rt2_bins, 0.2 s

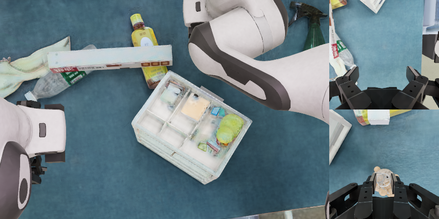R 590 -140 148, 0 -1 -100, 100 -4 1, 26. L 336 244 315, 3 -1 -100, -100 2 -4, 85. Camera 209 17 1110, 22 -2 -98, -8 -100 0

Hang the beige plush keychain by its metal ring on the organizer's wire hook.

0 127 135 147 129 129 100 255 128 128 128 128 128 128 0
